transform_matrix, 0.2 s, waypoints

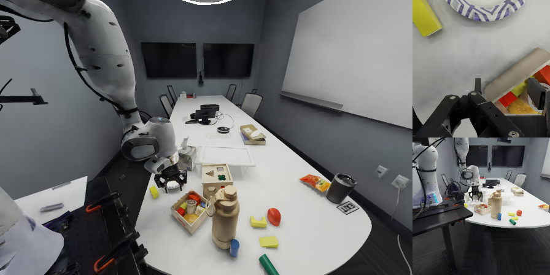R 409 6 105, 1 -1 -100, 83 -56 2, 62. Camera 221 -412 597, 62 64 -45, 72 -70 -1
matrix: 0.560 0.828 0.013 0.409 0.828 -0.560 -0.014 0.006 -0.005 0.019 -1.000 0.105; gripper: 0.062

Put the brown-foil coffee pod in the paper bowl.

matrix: 0.674 0.739 -0.002 0.429 0.739 -0.674 -0.001 -0.043 -0.003 -0.001 -1.000 0.119
